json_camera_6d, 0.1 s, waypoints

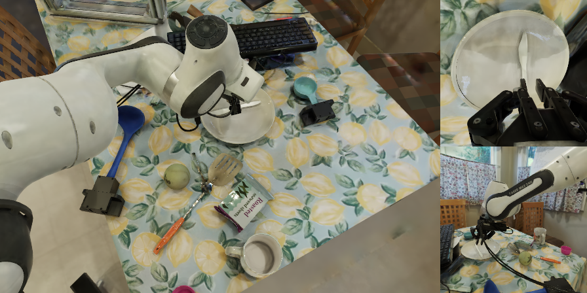R 41 -131 794, 18 18 97, -19 -96 21, 18. Camera 717, 0 -45 -89
{"arm": {"position": [0.041, -0.131, 0.794], "rotation": [-0.965, 0.224, 0.135, -0.192, -0.958, 0.214], "gripper": 0.018}}

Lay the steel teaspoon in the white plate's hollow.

{"arm": {"position": [0.026, -0.110, 0.778], "rotation": [-0.975, 0.092, 0.201, -0.035, -0.963, 0.269], "gripper": 0.019}}
